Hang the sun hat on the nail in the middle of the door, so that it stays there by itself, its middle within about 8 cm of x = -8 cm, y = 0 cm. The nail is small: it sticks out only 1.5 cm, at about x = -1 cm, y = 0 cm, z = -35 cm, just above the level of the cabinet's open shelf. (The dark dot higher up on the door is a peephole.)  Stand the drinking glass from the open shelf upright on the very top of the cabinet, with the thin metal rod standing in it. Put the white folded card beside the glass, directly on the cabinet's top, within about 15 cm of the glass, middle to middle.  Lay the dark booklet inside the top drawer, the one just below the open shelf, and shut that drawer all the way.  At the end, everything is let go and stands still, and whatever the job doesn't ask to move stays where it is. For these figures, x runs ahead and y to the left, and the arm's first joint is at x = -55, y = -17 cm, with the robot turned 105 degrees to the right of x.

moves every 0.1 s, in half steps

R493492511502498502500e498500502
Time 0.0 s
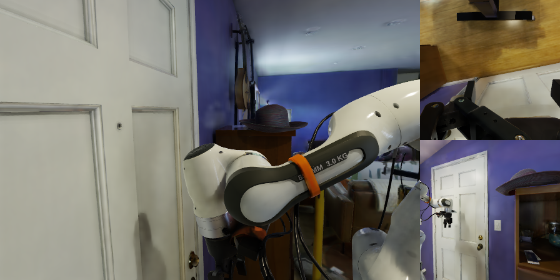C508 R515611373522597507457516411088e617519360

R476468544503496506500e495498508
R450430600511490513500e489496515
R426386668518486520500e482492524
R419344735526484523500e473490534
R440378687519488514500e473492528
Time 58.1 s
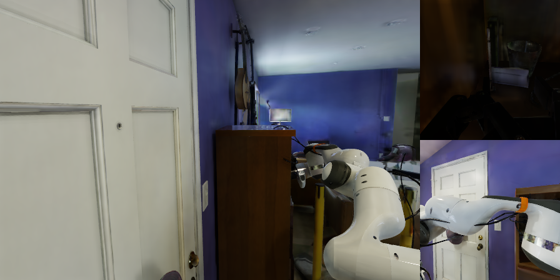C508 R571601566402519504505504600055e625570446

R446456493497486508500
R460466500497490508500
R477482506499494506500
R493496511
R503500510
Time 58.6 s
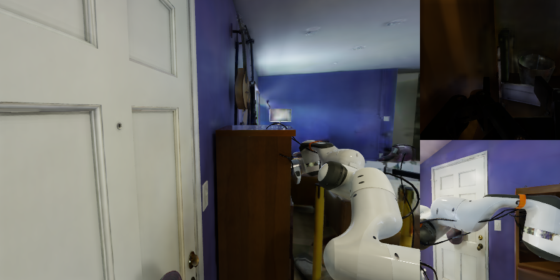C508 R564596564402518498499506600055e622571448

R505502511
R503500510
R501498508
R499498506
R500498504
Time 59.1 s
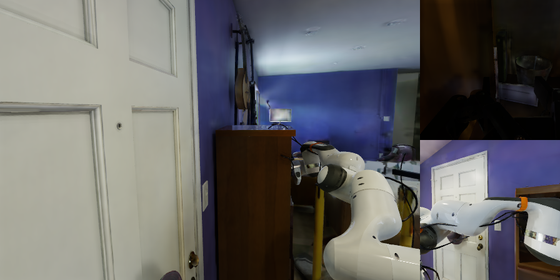C508 R565596566401515498499505600055e622574449

hold
hold
hold
hold
hold
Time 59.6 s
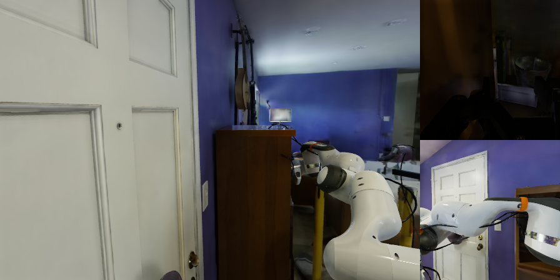C508 R565596566401515498499505600055e622575449

hold
hold
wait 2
R478498494496498502466
R457496492489494505466
R437494488487490507470
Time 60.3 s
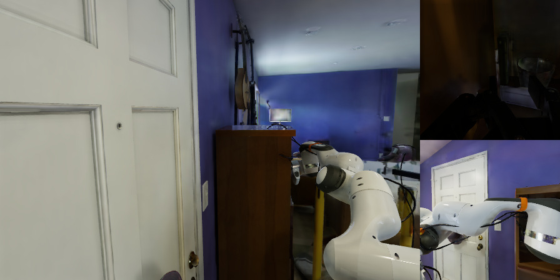C508 R562596565401515496497508600038e620576449

R425490487485488511480
R429492491487488511489
R438492494489490511500
R450494497493492509500
R460496500495494510500
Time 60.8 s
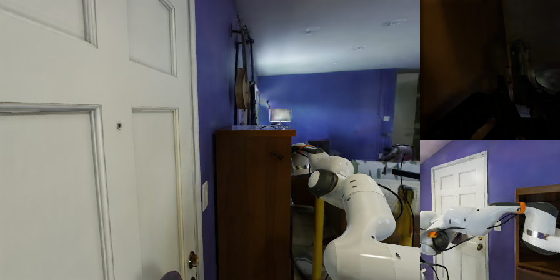C508 R549595562401511488490515598022e615580452

R464496501497494508500
R464496501499496506500
R476496502e481526508
R488496503
R498494504
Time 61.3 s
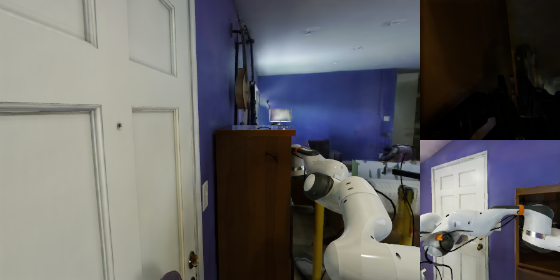C508 R542596561402510485486516598022e611583453

R504494504
R504494504e498514502
R504496504e498514502
R504494504500500504478e498514502
R502496504500500504478e498512502
R500498502500500504481
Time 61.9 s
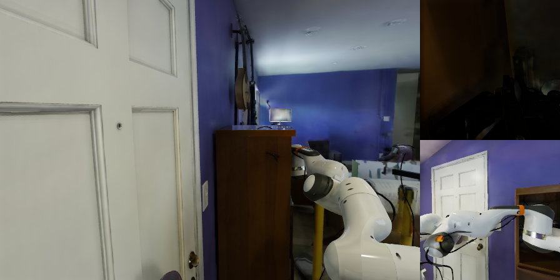C508 R543595562401508485487516598007e611584453

R500504500500500500491
R500504498500500500495
R502502498500500498495
R504482502502502502495
R508462505503504506495
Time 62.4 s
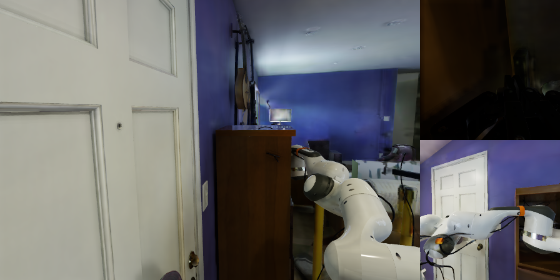C508 R543594562401507485486515598006e611585454

R509452509505506511495
R511450513505508513495
R509450515507508515495
R506450519506510517495
R506450523508512521495
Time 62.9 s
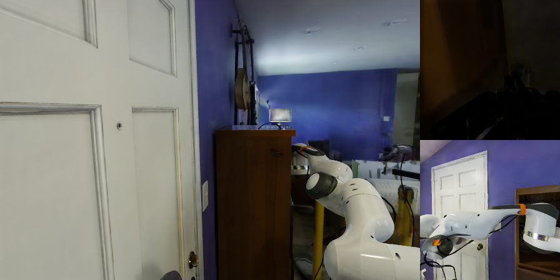C508 R546587563401500487487512598006e613584453

R507450527510512523495
R504464522508510519495e504492498
R500478516507508513495
R497488514505506509495
R495494514504506504495
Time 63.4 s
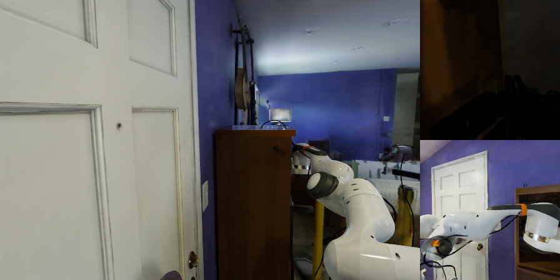C508 R547582565401493490489509599006e613584453

R495496512504506504495
R495496512504506504495
R495498510
R493500505
R494500501
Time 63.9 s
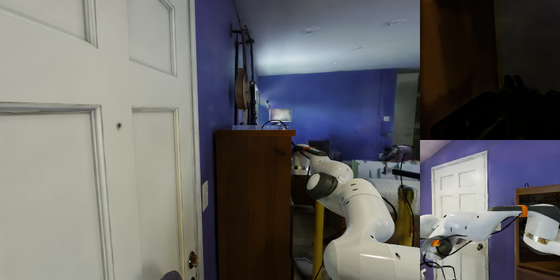C508 R547581567401490492491507599006e613584453

R494498499
R498498498
R500498496
R500498496
hold
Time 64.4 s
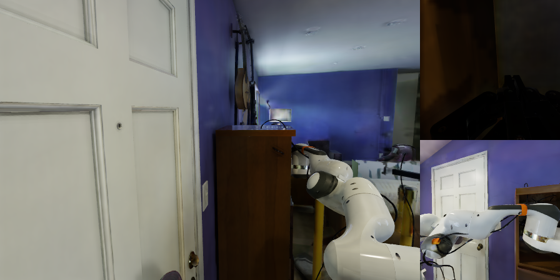C508 R546581567401492492492507599006e613583453

hold
R504500498
R504500500
hold
hold
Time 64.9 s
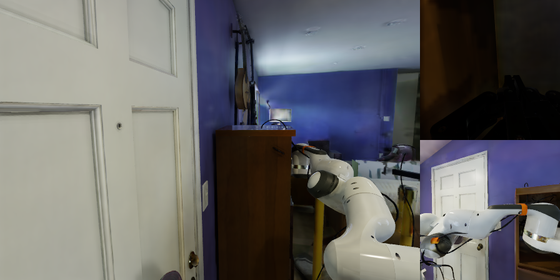C508 R547581567401492493492507599006e614582453

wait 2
R483500506503500510495
R467502513504502518495
R454508520508504525495
R447518525507506529495
R464534523506506523495
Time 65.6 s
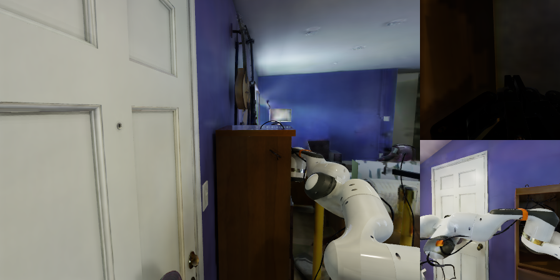C508 R540582568402483493492504600006e611586454

R482544520506506517495
R498546518505506509495
R506544519506506505495
R506542519504506502495
R504542518502506498495
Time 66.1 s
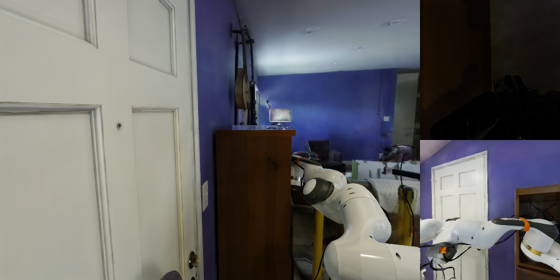C508 R539590569403478494494502600006e610591454

R500532516
R499522514
R503514508501502492495
R510510505499500488495
R514510501498498482495
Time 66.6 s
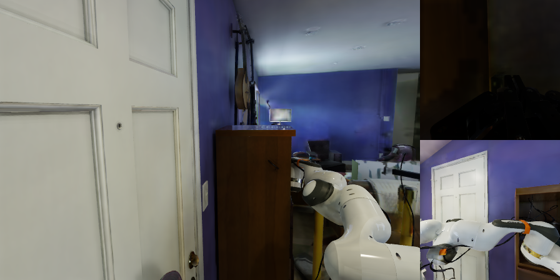C508 R539593570402479496495502600006e610592454

R516510498496496478495
R517508494494494475495
R515506487492494475495e502486498
R516506483493492473495e502482498
R516508479491492473495e504480498
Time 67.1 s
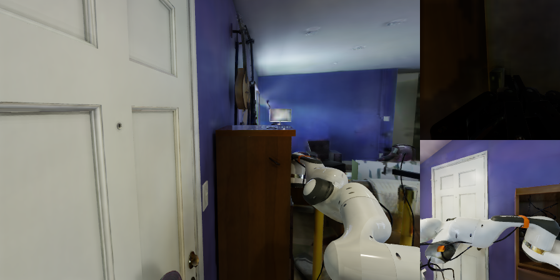C508 R543593570401489496495504600006e611590454

R516510477491490473495
R518512476491490473495e504482496
R522514476491492473495
R530512479490492475495
R542510480492494477495
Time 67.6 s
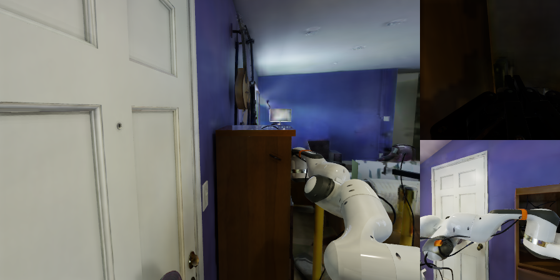C508 R546593569400500494494508600005e612586454

R552510481492496479495e521480494
R558510483494498481495
R558510485494498483495
R555512487495500485495
R551512491497502486495e525476490
